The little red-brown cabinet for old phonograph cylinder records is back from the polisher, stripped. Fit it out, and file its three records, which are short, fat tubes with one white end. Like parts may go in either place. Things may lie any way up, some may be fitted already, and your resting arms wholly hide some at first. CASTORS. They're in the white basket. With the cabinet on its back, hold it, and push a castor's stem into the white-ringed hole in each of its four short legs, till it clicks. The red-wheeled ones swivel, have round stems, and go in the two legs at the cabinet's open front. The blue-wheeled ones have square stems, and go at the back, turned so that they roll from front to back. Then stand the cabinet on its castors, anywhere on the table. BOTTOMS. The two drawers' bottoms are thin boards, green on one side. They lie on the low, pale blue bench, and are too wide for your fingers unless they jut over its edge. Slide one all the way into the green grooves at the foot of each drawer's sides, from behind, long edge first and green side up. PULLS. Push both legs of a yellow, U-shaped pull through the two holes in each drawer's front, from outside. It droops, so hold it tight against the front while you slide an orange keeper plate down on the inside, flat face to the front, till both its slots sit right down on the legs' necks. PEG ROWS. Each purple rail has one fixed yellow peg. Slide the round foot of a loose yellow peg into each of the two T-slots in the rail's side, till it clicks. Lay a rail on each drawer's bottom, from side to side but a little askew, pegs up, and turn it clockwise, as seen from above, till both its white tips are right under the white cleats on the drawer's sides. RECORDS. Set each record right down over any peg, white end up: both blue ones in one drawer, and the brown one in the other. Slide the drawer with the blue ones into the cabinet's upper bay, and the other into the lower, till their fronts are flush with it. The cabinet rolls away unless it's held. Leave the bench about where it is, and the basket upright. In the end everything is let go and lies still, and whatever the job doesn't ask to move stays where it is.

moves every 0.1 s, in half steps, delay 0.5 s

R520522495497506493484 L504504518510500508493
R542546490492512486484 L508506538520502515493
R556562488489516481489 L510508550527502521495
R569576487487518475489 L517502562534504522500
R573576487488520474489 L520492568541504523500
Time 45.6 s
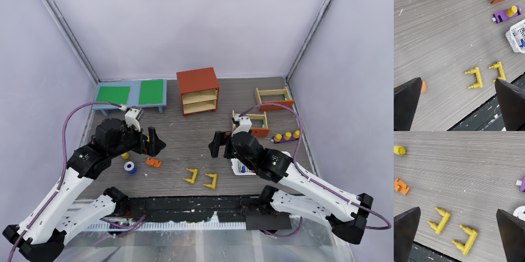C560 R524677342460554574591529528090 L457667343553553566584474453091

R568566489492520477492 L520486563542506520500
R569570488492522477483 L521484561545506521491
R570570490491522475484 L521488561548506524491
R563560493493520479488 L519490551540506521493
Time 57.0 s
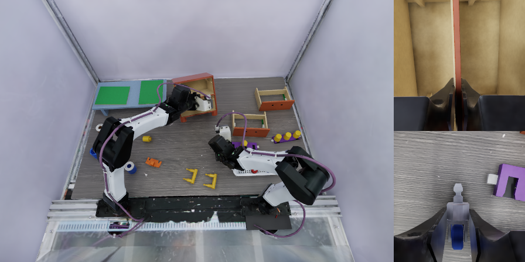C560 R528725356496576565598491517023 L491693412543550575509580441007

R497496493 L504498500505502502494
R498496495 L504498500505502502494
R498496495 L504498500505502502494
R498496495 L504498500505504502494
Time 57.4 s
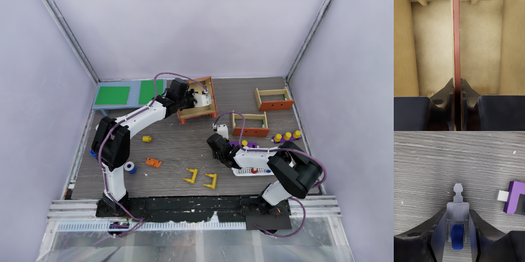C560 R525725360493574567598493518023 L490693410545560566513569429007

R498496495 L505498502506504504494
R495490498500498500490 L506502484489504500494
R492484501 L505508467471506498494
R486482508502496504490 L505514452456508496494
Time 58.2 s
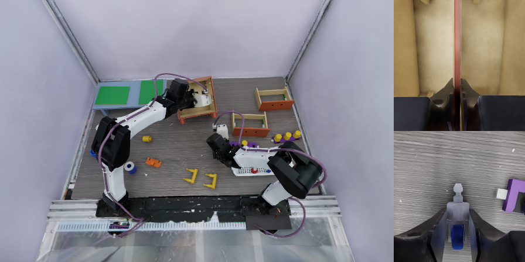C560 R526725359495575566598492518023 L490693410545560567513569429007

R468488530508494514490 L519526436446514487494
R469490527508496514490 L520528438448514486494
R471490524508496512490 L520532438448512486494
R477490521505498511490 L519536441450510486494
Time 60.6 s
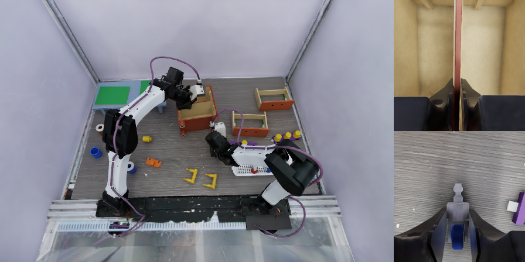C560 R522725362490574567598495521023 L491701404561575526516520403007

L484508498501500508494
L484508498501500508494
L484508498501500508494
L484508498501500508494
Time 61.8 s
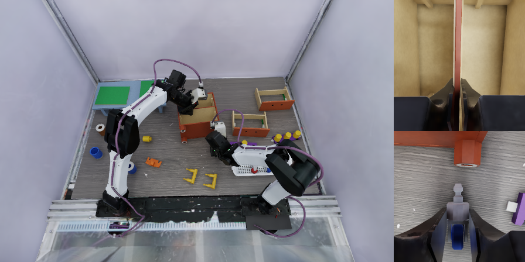C560 R522724362489573567598495521023 L493704398561578516513510401007

L484508498501500508494
L484506498501500508494
L486508498501500508494
L486508498501500508494
L486506498501500508494
L484508498501500508494
L484508498501500508494
L486506498501500508494
L486508498501500508494
R502500505503502501490 L486508498501500508494
R503500512 L484506498501500508494
R503500512503504501490 L484508498501500508494
R500500515505504502490 L486508498501500508494
R497498519506504504490 L484508498501500508494
R500502520505504502490 L486508498501500508494
R505506520504506500490 L484508498501500508494
R502508514 L486508498501500508494
R500508511 L486508498501500508494
R500508509 L484508498501500508494
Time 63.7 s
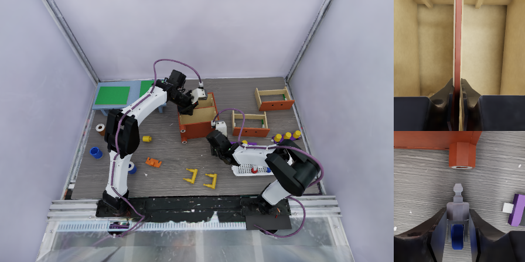C560 R523724363490573568598495519023 L493704398561578516513510401007

R500506509 L484508498501500508494
R500506509 L484508498501500508494
R499506507 L486508498501500508494
R499506507 L486508498501500508494
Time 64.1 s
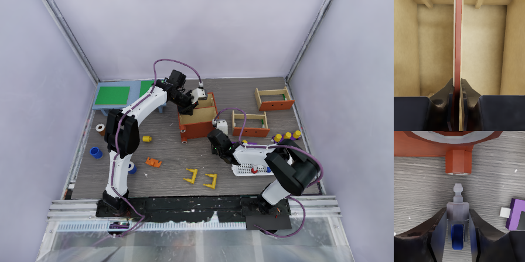C560 R524724364491572569598496517023 L493704398561578516513510401007

R501502506 L486508498501500508494
R498498505 L484508498501500508494
R500496504 L484508498501500508494
R499496503 L484508498501500508494
L486506498501500508494
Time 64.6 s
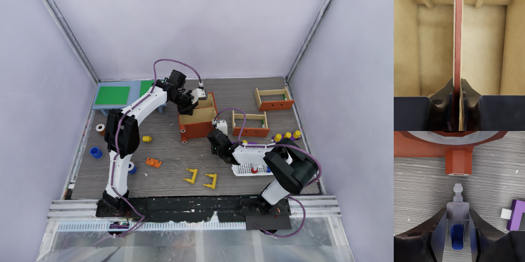C560 R524725365491572569598496517023 L493704398561578516513510401007

L486508498501500508494
R497498503 L484508498501500508494
R495500504 L486508498501500508494
R497502503 L484508498501500508494
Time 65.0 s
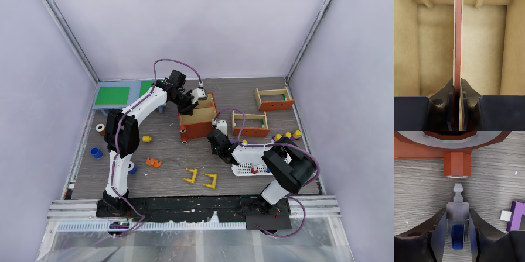C560 R524725365492571569599495516023 L493704398561578516513510401007

L484508498501500508494
R499502503 L486506498501500508494
R497500508 L486508498501500508494
R497500512498498501490 L484508498501500508494
R498502514 L484508498501500508494
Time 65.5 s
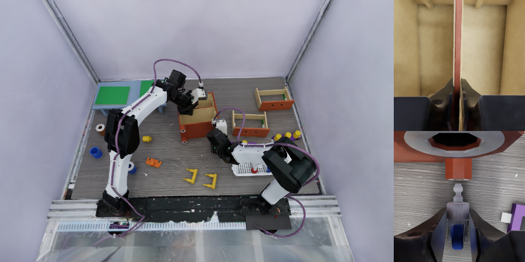C560 R523725366492571570599496516023 L493704398561578516513510401007

R497502517498498501490 L486508498501500508494
R492500521 L486508498501500508494
R491500524502496504490 L485508496501500506494
R492498526 L485508496499500507494
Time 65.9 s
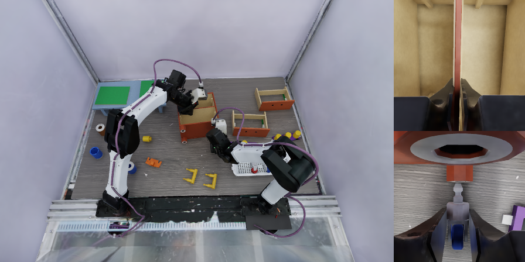C560 R523725367492571570599495516024 L493704398561578516513510401007

R493498523 L484508494499500507494
R494498520 L484508494499500507494
R495498522 L484508494499500507494
R496500521502500504490 L484508494496500506494
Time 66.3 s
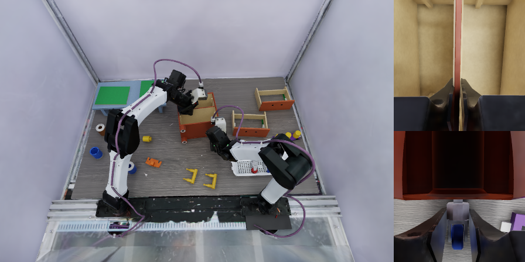C560 R523725369493571570599494516024 L493704398561578516513510401007

R496500526 L486508493496500506494
R494500527 L486508493496500506494
R495500524 L486508493496500506494
R497500517 L490508492496502506493
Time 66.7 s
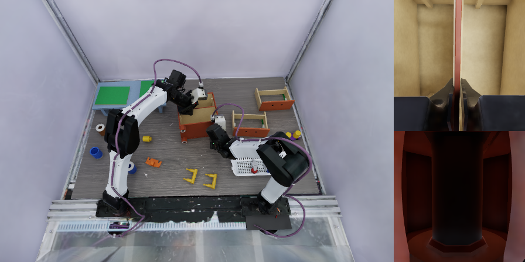C560 R523725372492571570598494517024 L493704398561578516513510401007

R496500515 L490506492496502506493
R496500515 L490506492495502504493
R496500515 L490506492495502504493
R496500515 L491506491495502504493
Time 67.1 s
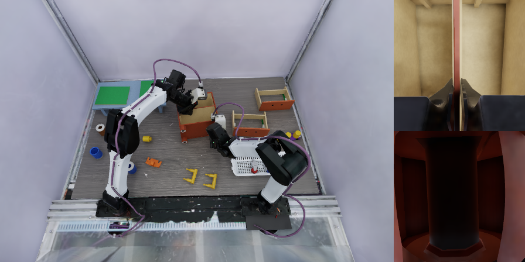C560 R523725373493571570599495515024 L492704399560578516514510401007

R496500515 L490506492496502506493
R496500515 L490506492496502506493
R496500515 L490506492495502504493
R496500515 L490506492495502504493
R496500515 L491506491496502506493
R496500515 L491506491496502506493
R496500515 L490506492495502504493
R496496515 L490506492495502504493
R494490516498494501490 L490506492496502506493
R494484520499492503490 L490506492496502506493
R493478523502492504490 L491506491495502504493
R491476524503492503490 L491506491495502504493
R489474525506494504490 L491506491495502504493
R487470524515496504490 L491506491495502504493
R485468524522494505490 L491506491495502504493
R486470522527496506490 L491506491495502504493
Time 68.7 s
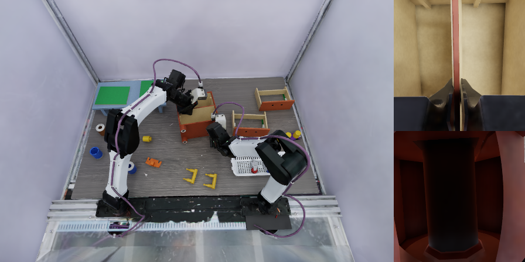C560 R523725374492571570599496515024 L492704399560578517514510402008

R487472519529496506490 L491506491495502504493
R493474519525500506490 L491506491495502504493
R494478516520502506490 L491506491495502504493
R496478515515510509490 L491506491495502504493
R496480515515516509490 L491506491495502504493
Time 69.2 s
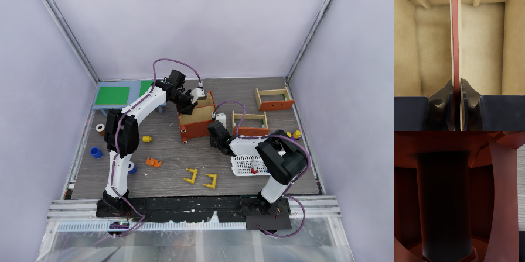C560 R523725374491572569599496516023 L492704399560578517514510402008

R494480516515520509490 L491506491495502504493
R492478517513522509490 L491506491495502504493
R491482515510518508490 L491508491495502504493
R491482513509514509490 L491506491494502505493
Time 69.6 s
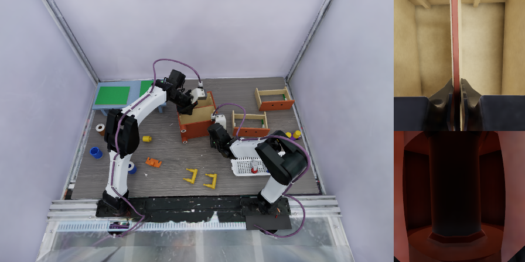C560 R523725374491569572598495518024 L492704399560578517514510402008

R493484514501512508490 L490508492494502505493
R497486512494512507490 L490506492494500505493
R496486515493510508490 L490506492495500504493
R492484517491510509490 L490506492495500504493
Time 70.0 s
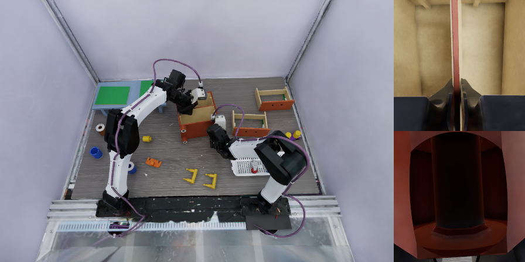C560 R523725374493568573599494514023 L492704399560578517514510401008

R488478521498506510490 L490506492495500504493
R483474525501504513490 L490506492495500504493
R485480520506498513490 L489508490494502505493
R488484517509494511490 L491508489494502505493
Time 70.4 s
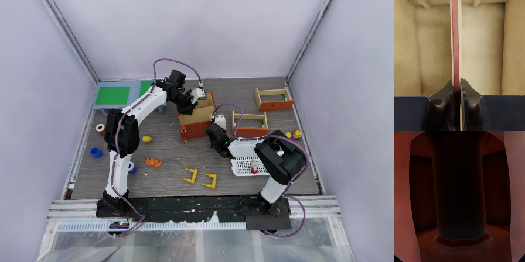C560 R523725374496569572599493513023 L492704399560578516513510401008

R489486514509492511490 L491508489494502505493
R489486514509492511490 L491508489494502505493
R489484514509494511490 L489508490494502505493
R489484514508496512490 L489506490495500504493
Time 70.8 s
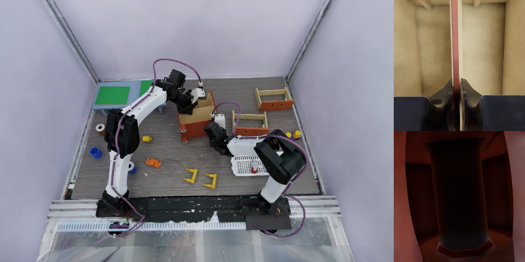C560 R523725374498571571599492510024 L492703399560578517514510402008

R489482514508496512490 L489506490495502504493
R489484514507496510490 L489506490495502504493
R489484514507496510490 L489506490495502504493
R489482514508496512490 L489506490495502504493
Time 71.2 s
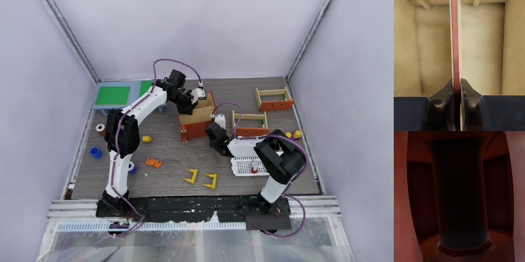C560 R523725374497570571599492512024 L492704399560578516514510401008

R489482514508496512490 L489506490495502504493
R489484514507496510490 L489508490495500504493
R489484514507496510490 L489506490495502504493
R489482514508496512490 L489506490495502504493
R489482514508496512490 L489506490495502504493
R489482514507496510490 L489506490495502504493
R489478520503492507490 L489506490495502504493
R493474527499488503490 L489506490495502504493
R491470533502490504490 L489506490495502504493
R488466536505492506490 L489506490494502505493
R480466529515494509490 L490508487494502505492
R474464529525494513490 L489508485494502505492
R476466524530494513490 L489508485494502505492
R477466521534494513490 L489508485494502505492
R483470521528500514490 L489508485494502505493
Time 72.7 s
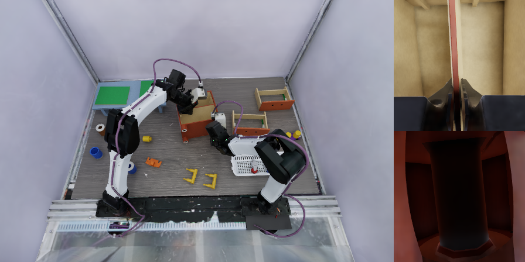C560 R524724375497571571599492513024 L492703399561578517514511402008

R488472517521502512490 L489508485494502505493
R489472514517512514490 L490508487494502505493
R489474514516520515490 L490508487494502505493
R487474515516526515490 L490508487494502505493
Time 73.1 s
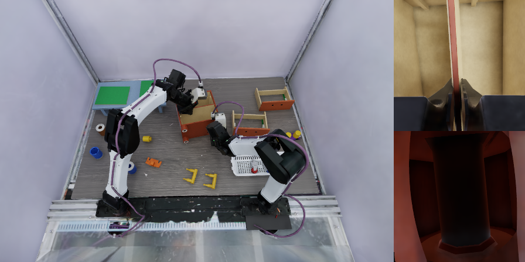C560 R524725376495569572599491515024 L492704399561578517514511402008

R485474516516530515490 L490508487494502505493
R483476516513524514490 L488508488494502505493
R481478517510518513490 L486508489494500505493
R486482517501512513490 L486508489494500505493
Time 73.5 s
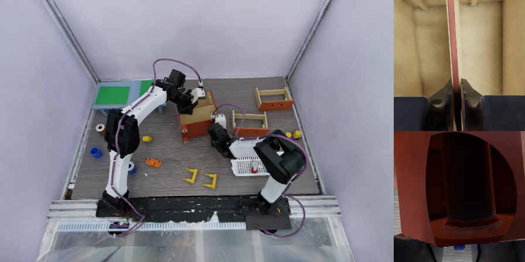C560 R524725376495566575598491515024 L492704399561578517514511402008

R490484516492512512490 L486508489494500505493
R489482518490510511490 L486508489494500505493
R485480520488510512490 L487508491494500505493
R482474528497508517490 L487508491494500505493
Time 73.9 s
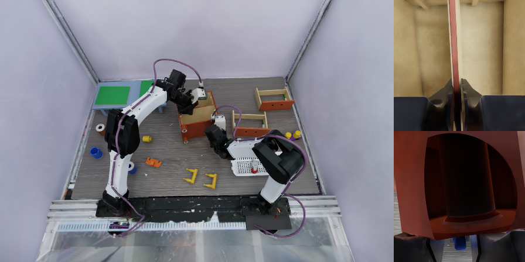C560 R524725374500566575599490509024 L493704399561578517513511401008

R478470534504506518490 L487508491494500505493
R483474530509500516490 L490508487494500505492
R485478524512496517490 L490508487494500505492
R488482521516492515490 L490508487494500505492
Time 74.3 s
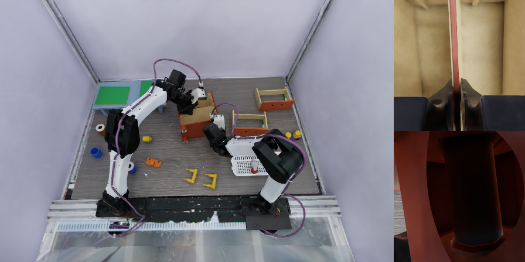C560 R523725374502570572599489508024 L493704399561578516513511401008

R489482520516492515490 L490508487494500505492
R489480520513496514490 L490508487494500505492
R487476519511498515490 L491506489494500505493
R489476518511500515490 L491506489494500505493
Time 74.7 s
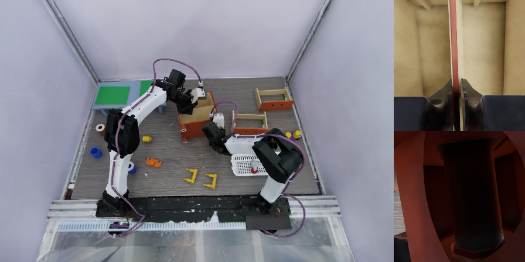C560 R523724374503571570599489507024 L492703399561578517513511401009

R489476518511500515490 L491506489494500505493
R489476518511500515490 L491506489494500505493
R489476518511500515490 L491506489494500505493
R489476518511500515490 L491506489494500505493
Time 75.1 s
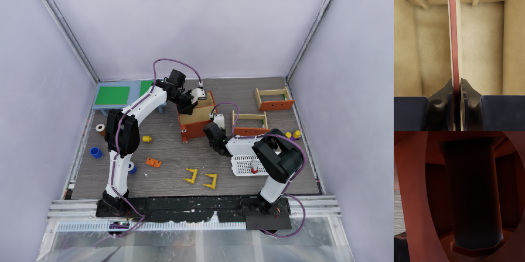C560 R523725374501570571599489510024 L492704399560578516513511401008

R489476518511500515490 L491506489494500505493
R489476518511500515490 L491506489494500505493
R489476518511500515490 L491506489494500505493
R489476518511500515490 L491506489494500505493
R489476518511500515490 L491506489494500505493
R489476518511500515490 L491506489494500505493
R496492506506500508490 L491506489494500505493
R503506492503500503490 L491506489494500505493
R503506492503500503517 L491506489494500505493
R503506492503500503517 L491506489494500505493
R504504494503502503515 L491506489494500505493
R508508490 L491506491495500504493
R511512486 L492506493
R513514485 L491506495
R509512487 L491506495
R506494471494496501500 L492506497500500504493
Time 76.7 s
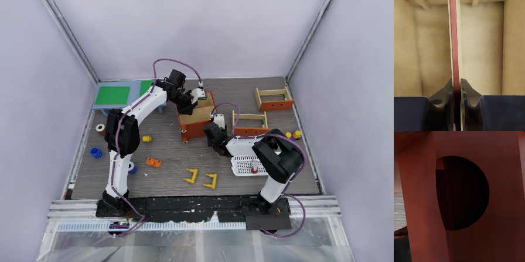C560 R523724375500568573599490509039 L492704399560578516513510401008

R506482451487492501500 L494504501504500505493
R508470435483490501500 L493506499
R500460428481486502500 L494506496
R504464426483484501500 L492506497
